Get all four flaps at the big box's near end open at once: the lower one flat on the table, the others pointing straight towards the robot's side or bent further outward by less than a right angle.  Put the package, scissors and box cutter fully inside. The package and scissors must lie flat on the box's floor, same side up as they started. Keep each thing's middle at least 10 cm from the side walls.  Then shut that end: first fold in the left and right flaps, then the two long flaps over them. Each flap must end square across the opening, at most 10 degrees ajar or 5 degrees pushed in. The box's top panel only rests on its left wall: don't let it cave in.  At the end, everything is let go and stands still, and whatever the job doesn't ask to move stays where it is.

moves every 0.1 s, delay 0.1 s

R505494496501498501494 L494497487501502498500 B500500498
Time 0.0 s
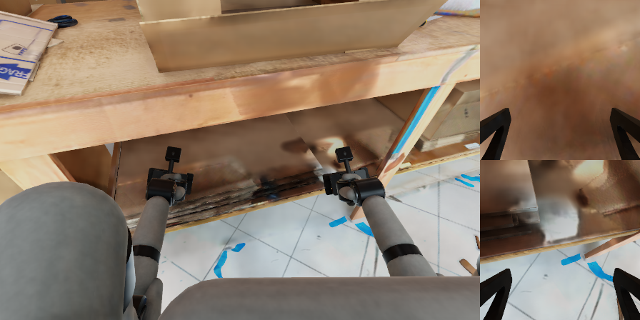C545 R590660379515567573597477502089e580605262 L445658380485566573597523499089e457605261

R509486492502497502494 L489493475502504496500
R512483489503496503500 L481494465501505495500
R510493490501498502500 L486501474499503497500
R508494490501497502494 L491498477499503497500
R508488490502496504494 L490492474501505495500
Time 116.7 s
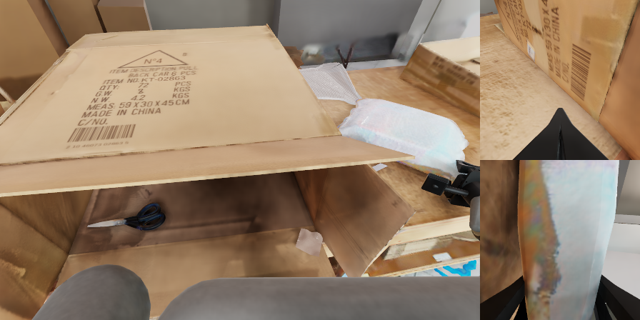C545 R645620366523524594505403523047e589601247 L378606305547526584587499451000e435589220

R501497494501505500490
R501497493500505500490
R500495492501506500490
R500495492501506499490
R500496492501506499490
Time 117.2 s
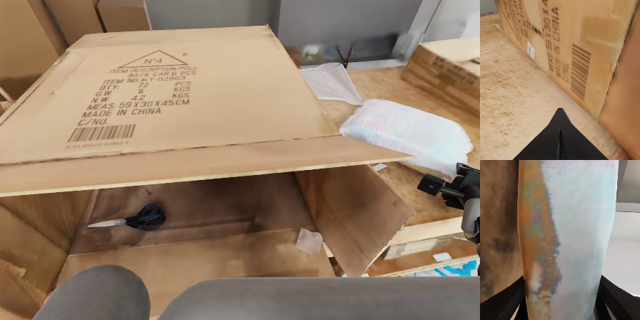C545 R643620364531523592507403522047e584603245 L378606305547526584587499451000e435589220

R500497494501504500490
R500497498
R501497499
R501497500
R501497500
R501497500
R501497499
R501498500
R501497500
R501498500
R501498500
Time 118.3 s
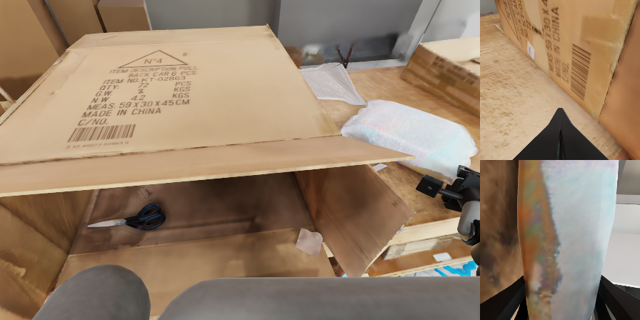C545 R643620362535523591508403521046e580605243 L378606305547526584587499451000e435589220

R501498500
R501498500
R501498500
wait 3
R496498492500508500490
R492498484500515500490
R485500482500518501490
R482505482499517501490
R484505482499517502490
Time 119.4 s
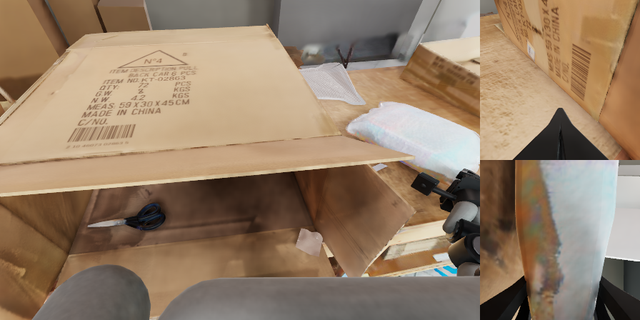C545 R641618356555522580511402519045e569608241 L378606305547526584587499451000e435589220

R486505482498517503490
R485506483498517503490
R484508485497516504490
R486509486497514504490
R487510487497513505490
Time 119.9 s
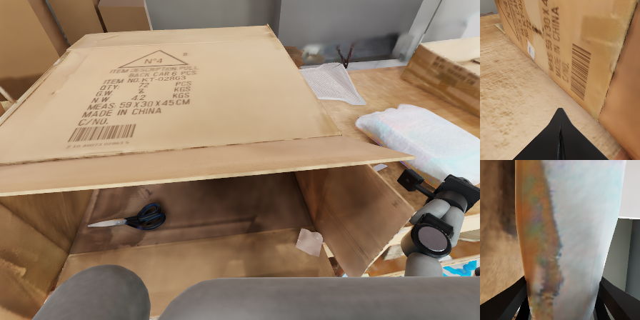C545 R635618349575525561519403516045e556610243 L378606305547526584587499451000e435589220

R491508491498508504490
R494508495499503504490e497499498
R496507499499500503514e502499496
R497508498499500502513
R496507499499500502538
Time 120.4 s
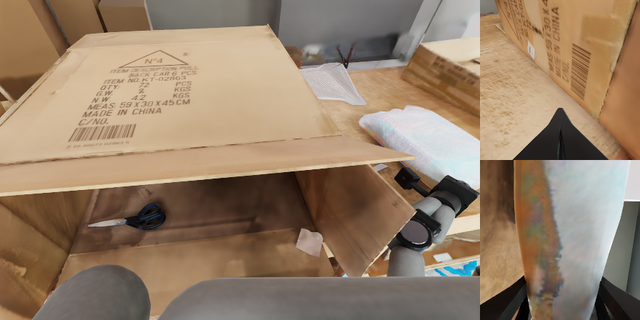C545 R634618346579526555521404516050e552610244 L378606305547526584587499451000e435589220

R496505500499499502528
R498502492499495501522
R500500483500492500509
R505498472499491499505
R506497469499490499500
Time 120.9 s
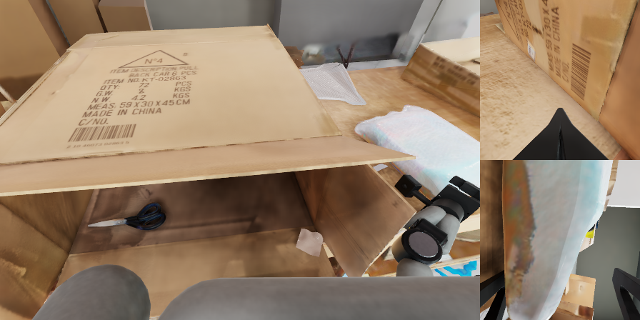C545 R634621340574530561523405518089e554609236 L378606305547526584587499451000e435589220

R506496474500487499500
R507496478499486499500
R508496486499484499500
R509494494500482498500
R512494499500481498500e521493492
